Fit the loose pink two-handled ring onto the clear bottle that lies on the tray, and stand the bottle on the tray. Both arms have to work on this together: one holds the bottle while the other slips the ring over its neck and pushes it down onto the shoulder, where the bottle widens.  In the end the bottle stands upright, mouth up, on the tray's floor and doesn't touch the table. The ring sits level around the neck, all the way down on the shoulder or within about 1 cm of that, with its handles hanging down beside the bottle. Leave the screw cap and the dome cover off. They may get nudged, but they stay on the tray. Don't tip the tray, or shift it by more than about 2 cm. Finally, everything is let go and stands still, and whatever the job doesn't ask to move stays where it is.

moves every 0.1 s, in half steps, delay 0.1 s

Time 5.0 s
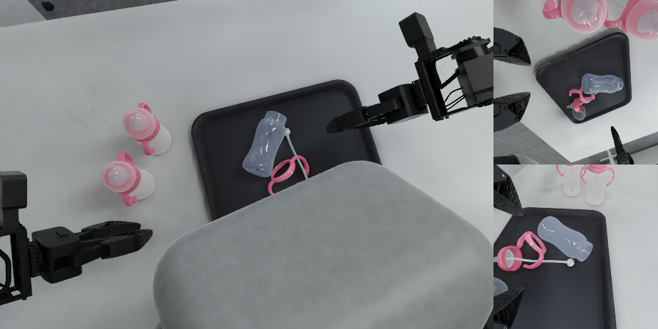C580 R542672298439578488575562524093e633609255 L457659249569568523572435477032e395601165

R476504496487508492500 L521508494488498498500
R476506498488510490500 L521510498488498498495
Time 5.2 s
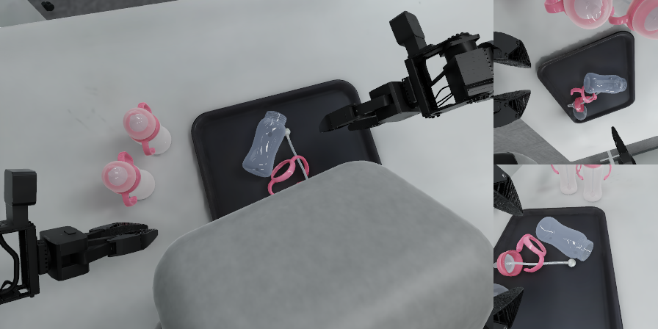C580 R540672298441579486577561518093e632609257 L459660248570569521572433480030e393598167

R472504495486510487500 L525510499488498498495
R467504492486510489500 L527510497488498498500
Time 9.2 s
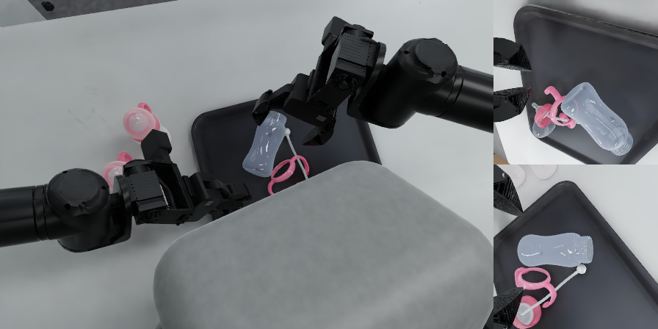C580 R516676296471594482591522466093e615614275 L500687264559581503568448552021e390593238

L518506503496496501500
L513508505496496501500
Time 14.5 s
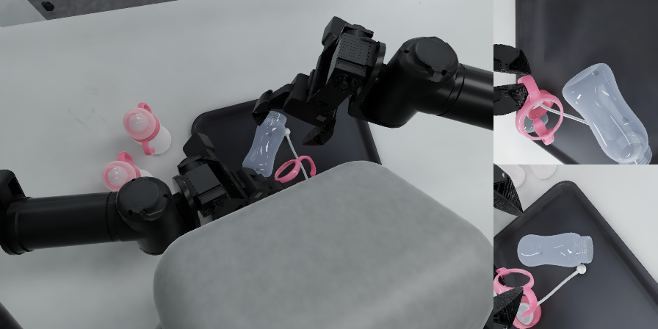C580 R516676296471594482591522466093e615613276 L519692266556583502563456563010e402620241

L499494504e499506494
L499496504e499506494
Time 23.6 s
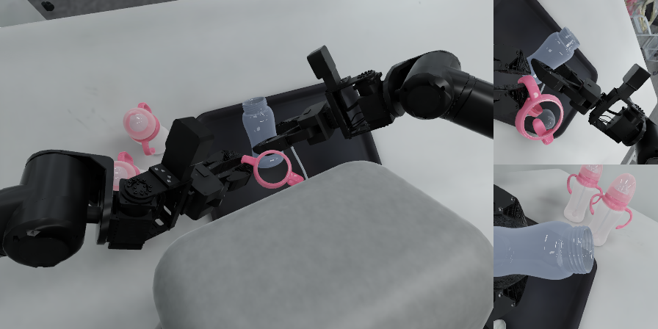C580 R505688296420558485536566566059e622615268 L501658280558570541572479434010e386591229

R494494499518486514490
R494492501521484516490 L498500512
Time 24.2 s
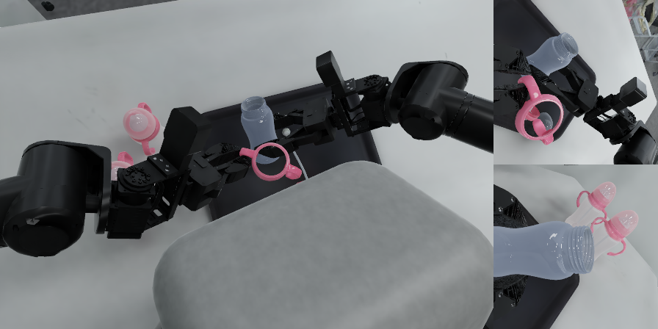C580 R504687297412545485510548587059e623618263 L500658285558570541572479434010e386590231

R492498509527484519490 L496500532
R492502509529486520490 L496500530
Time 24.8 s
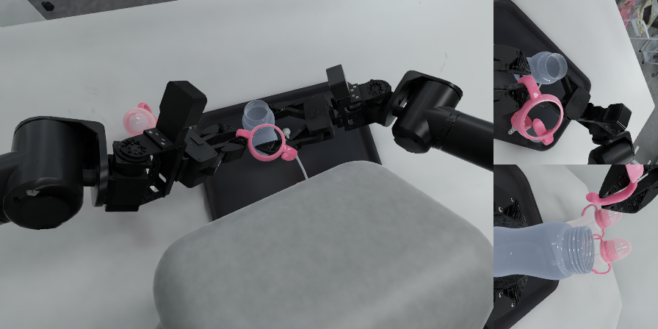C580 R502688300407533484490520598059e620624261 L498658293558570541572479434010e387589233

R498508502515494509490 L499500516
R493502503524492515490 L498500520
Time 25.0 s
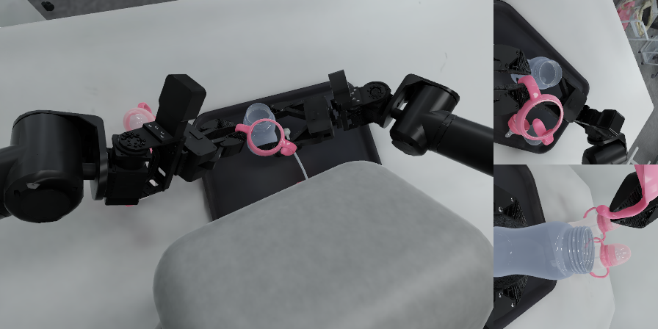C580 R502689300406531484488514598059e618626261 L498658294558570541572479434010e387589234

R495506503518494512490 L498498520
R497506506513494508490 L499498514
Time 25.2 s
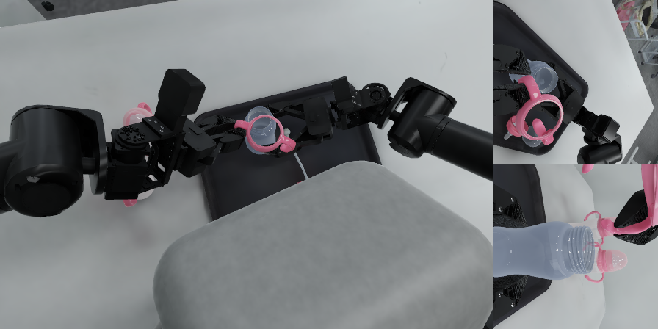C580 R502690300406528483485507599059e617628260 L498658297558570541572479434010e388589235

R495500507515494509490 L500500512
R495498505509498506490e487518492 L499500516
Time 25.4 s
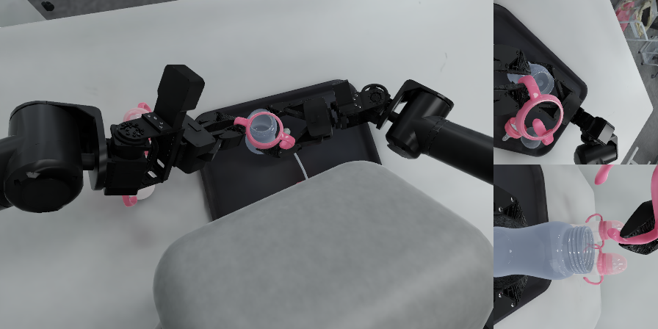C580 R502691300405527483482501598059e615630260 L497658298558570541572479434010e388589235

R495496503e496510491 L499500516
R495492503 L499500516
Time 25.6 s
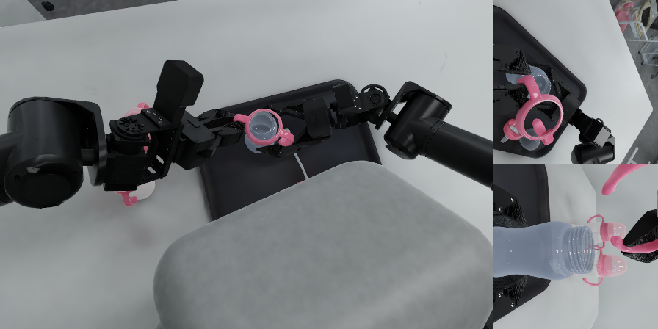C580 R502691300405526483483501598059e615631259 L497658299558570541572479434010e388589236

R495490503 L499500514
R496492501 L499500514
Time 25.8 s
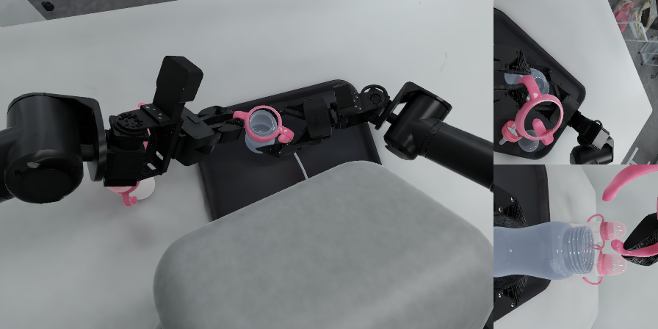C580 R502691300405526483483501598059e615631259 L497658301558570541572479434010e388589237

R496492501 L500500512
R496492501 L500500510
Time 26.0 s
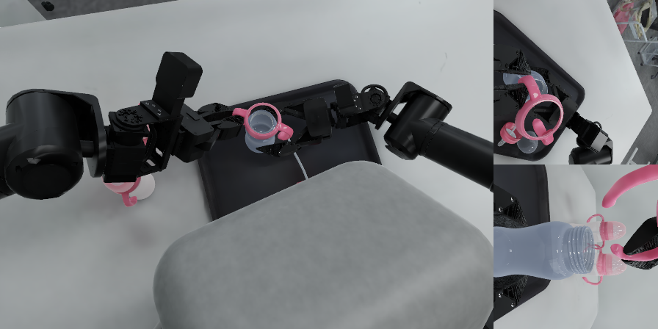C580 R502691300405526483483500598059e615631259 L497658302558570541572479434010e389588237

R496494501 L500500510
R498496502 L500500510
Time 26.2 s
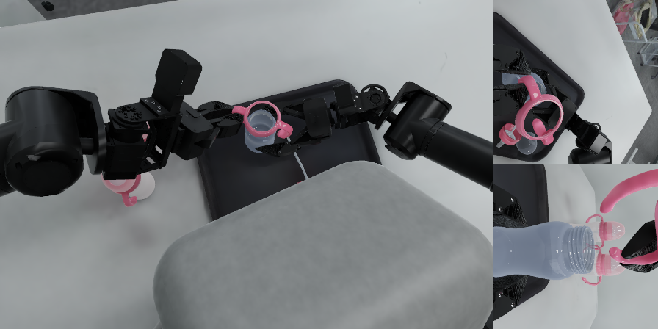C580 R502690300405526483482500598059e614631259 L497658303558570541572479434010e389588238

L500500508
L500500508
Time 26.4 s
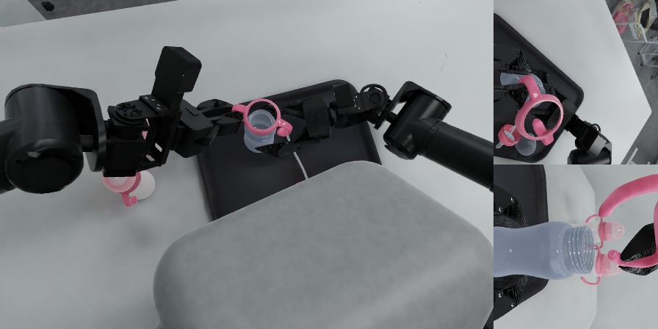C580 R502690301405526483482500598059e614631259 L496658304558570541572479434010e389588238

L500500508
L500498510
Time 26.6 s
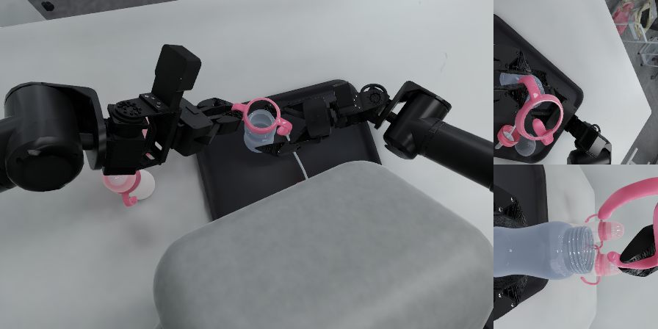C580 R502690301405526483482500598059e614631259 L496658304558570541572479434010e389588238

L500498508
L500500508
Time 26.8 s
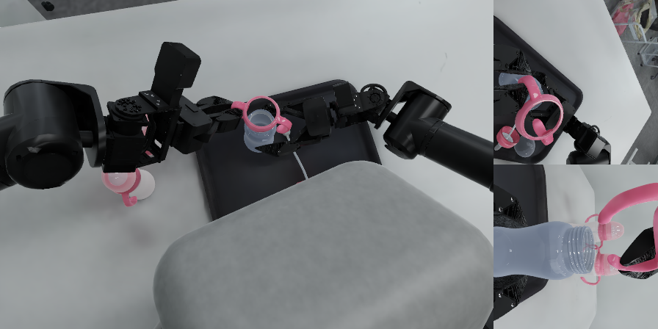C580 R502690301405526483482500598059e614631259 L496658305558570541572479434010e389588238

L500500508
L500500508
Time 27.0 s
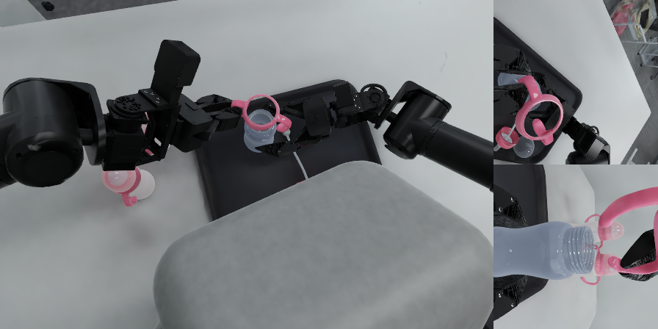C580 R502690301405526483482500598059e614631259 L496658306558570541572479434010e390588239

L500500508
L501500506
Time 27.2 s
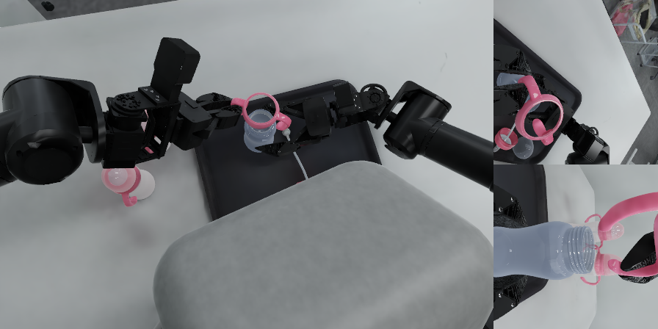C580 R502690301405526483482500598059e614631259 L496658307558570541572479434010e390588239

hold
hold
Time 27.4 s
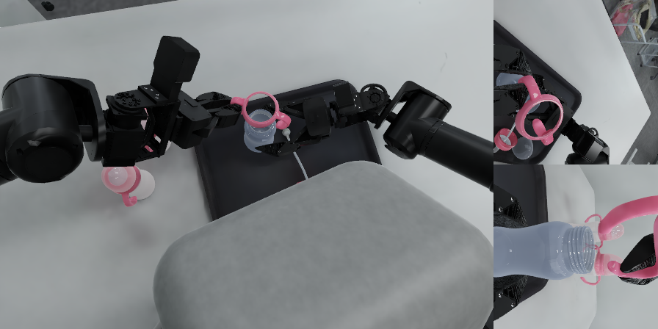C580 R502690301405526483482500598059e614631259 L496658307558570541572479434010e390588239

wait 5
R500506500 L500512498
R500512500 L498524498
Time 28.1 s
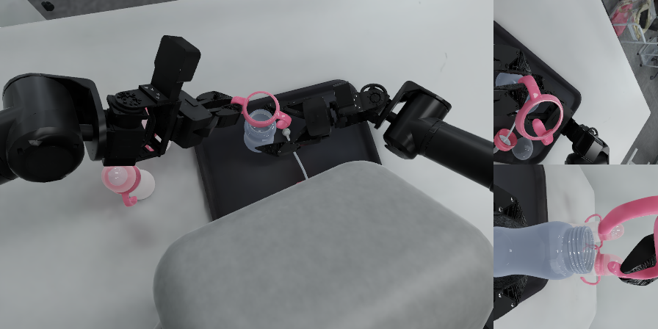C580 R501690301405525483482500598059e614632259 L496659307558570542572480434010e390589239

R502518500 L499534494
R502520498500500498490 L499534494
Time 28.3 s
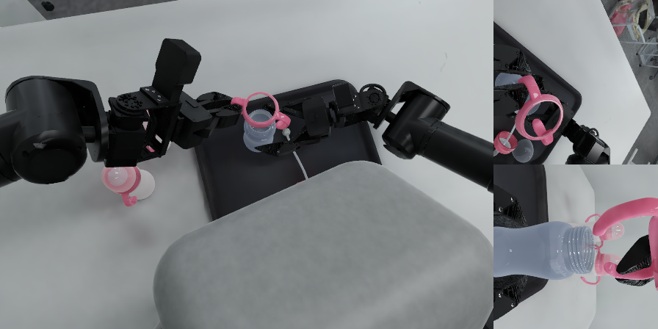C580 R501691301405525483482500598059e613632259 L496661307558570542572480434010e390589239

R503520496 L501532494
R501516496 L501530496498498498491
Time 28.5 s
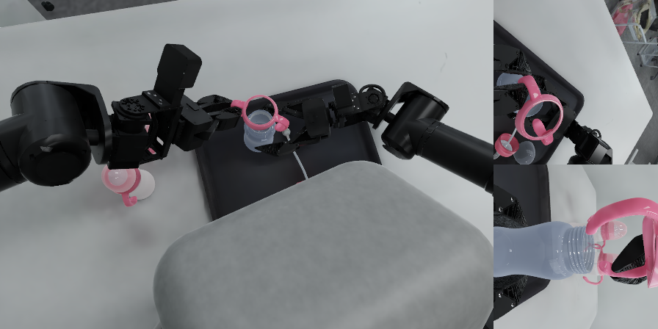C580 R502693301405526483482499598059e613633259 L496664307558570542572480434010e390591239

R503516496 L501528496
R503514496 L499522494
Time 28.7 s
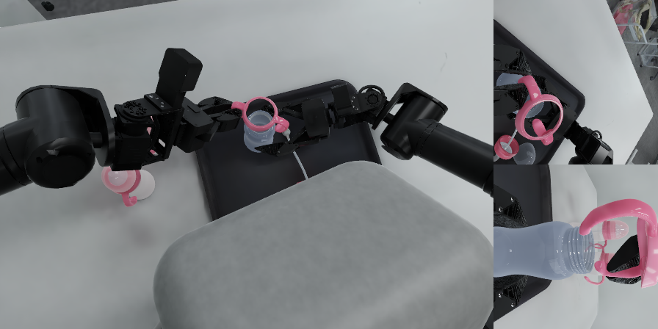C580 R502693301405526483482499598059e612633259 L496666307558570542572479434010e390592239

R503512496 L499518496
R503510496 L501518496
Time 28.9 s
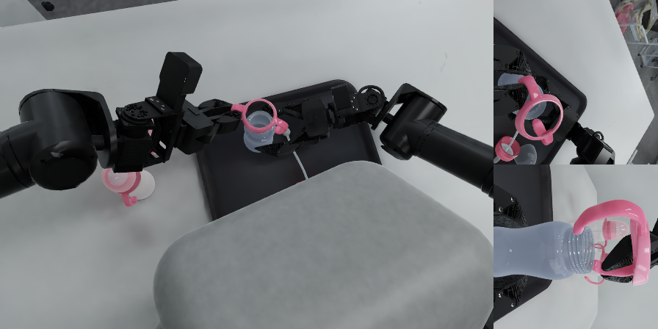C580 R501694301405525483482499598059e612633259 L496668307558570542572479434010e390593239

R503510496 L501520496
R503510496 L501518496
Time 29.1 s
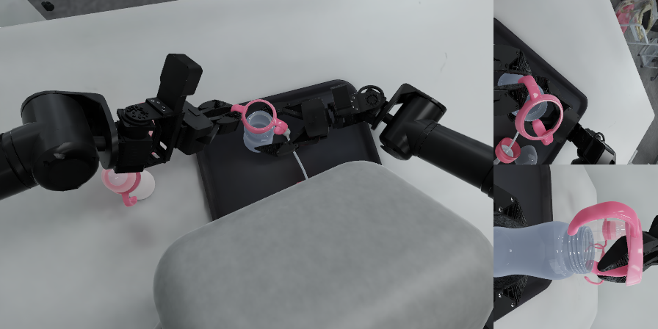C580 R501694301405525483482499598059e612634259 L496669307558570542572479434010e390593239

R503510496 L501516496
R503510496 L501516496
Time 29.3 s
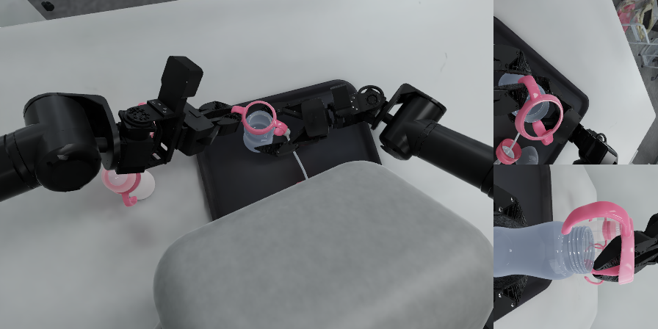C580 R501694301405525483482499598059e612634259 L496671307558570542572479434010e391594239

R503510496 L501514496
R503510496 L499514496
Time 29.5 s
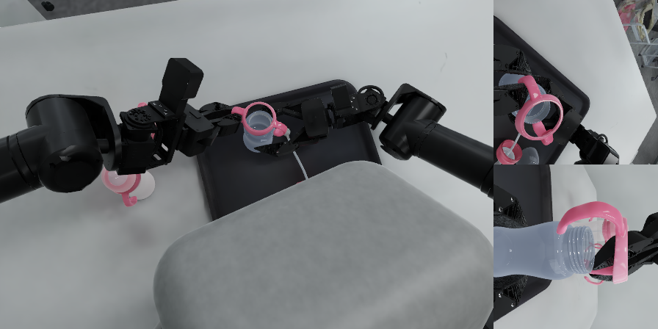C580 R501694301405525483482499598059e612634259 L496672307558570542572479434010e391594239

R503510496 L501512496
R505510495 L501512496
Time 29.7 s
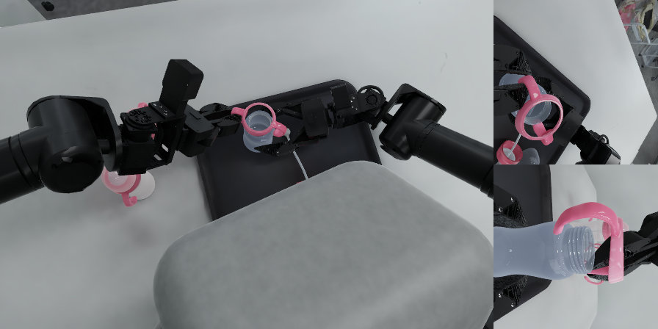C580 R501694301405525483482499598059e612634259 L495673306558570542572479434010e391595239

R505508495 L500510498
R503508496 L500510498
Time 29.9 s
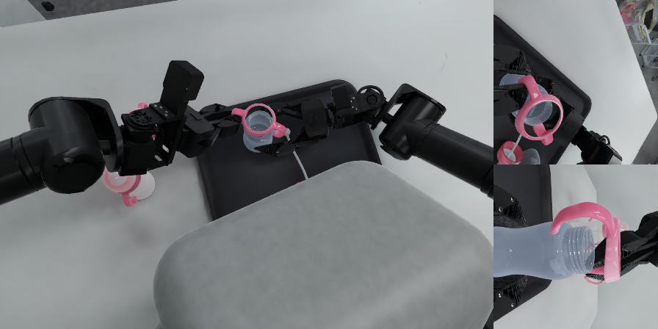C580 R501694301405525483482499598059e612634259 L495673307558570542572479434010e391595239

R503508496 L501510496
R503508496 L501512496
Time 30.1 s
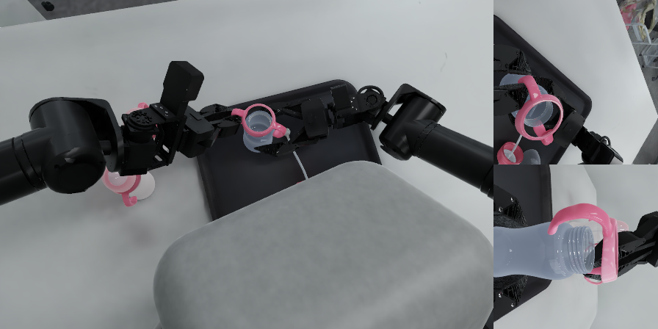C580 R501694301405525483482499598059e612634259 L496674307558570542572479434010e391595239

R503508496 L499512496
R503508496 L498512498
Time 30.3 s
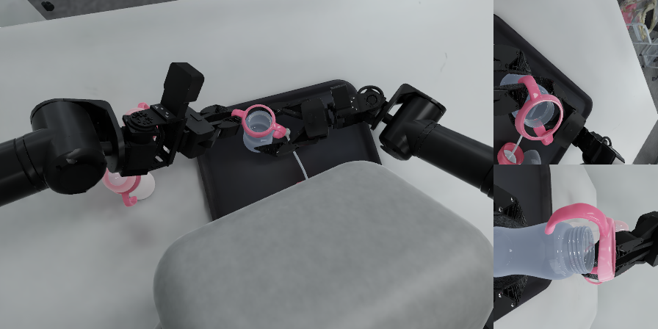C580 R501694301405525483482499598059e612634259 L496675306558570542572479434010e391596239

R503508496 L500510498
R503508496 L500510498
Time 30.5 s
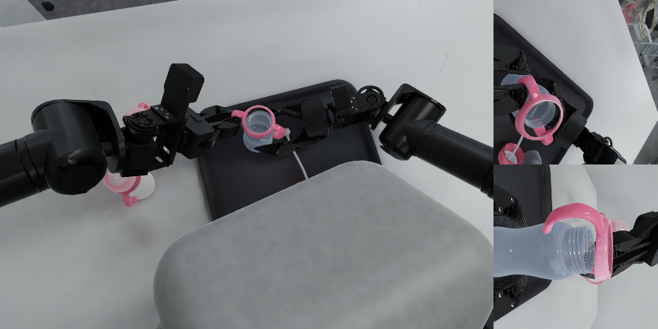C580 R501694301405525483482499598059e612634259 L496676306558570542572479434010e391596239

R503508496 L500510498
R503508496 L498506498
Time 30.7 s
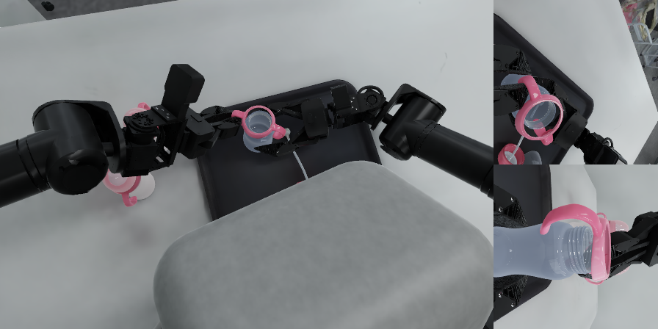C580 R501694301405525483482499598059e612634259 L496676306558570542572479434010e391596239

R503508496 L499504496
R503508496 L500504498
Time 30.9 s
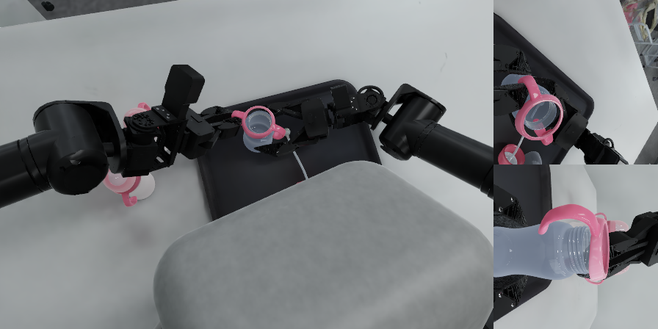C580 R501694301405525483482499598059e612634259 L495676306558570542572479434010e391596240

R503508496 L498504498
R503508496
R503508496
R503508496
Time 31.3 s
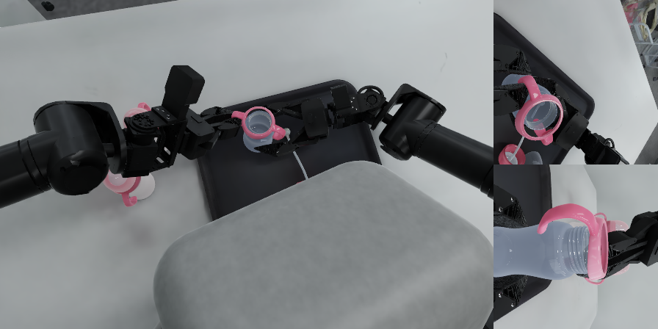C580 R501694301405525483482499598059e612634259 L495677306558570542573479435010e391597239

R503508496
R503508496
R503508496
R503508496
R503508496
R503508496
R503508496 L502504502502500502491
R503508496 L503508505501500506491
R503508496 L504512503
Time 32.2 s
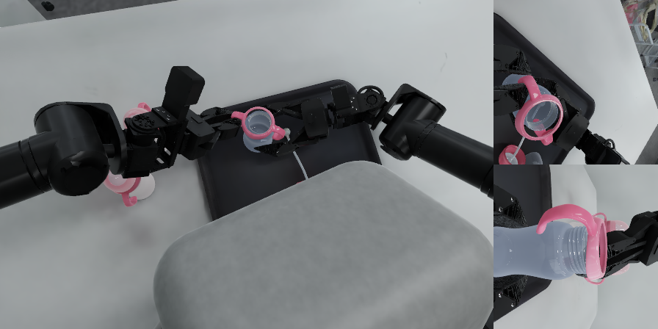C580 R501694301405525483482499598059e612634259 L496678306557571542573481435010e392597240

R503508496 L504512503
R503508496 L502512502
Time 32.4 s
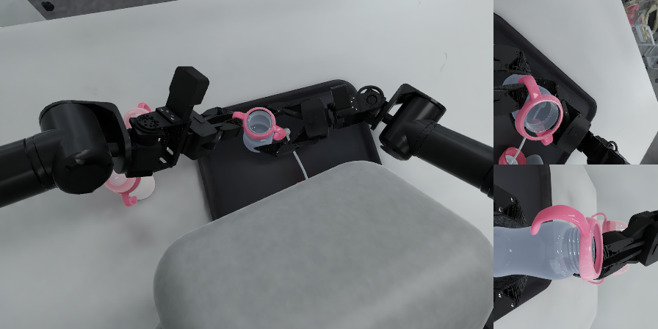C580 R501694301405525483482499598059e612634259 L496679307556571542573481435010e392597241

R503508496 L502512500
R503508496 L502508500
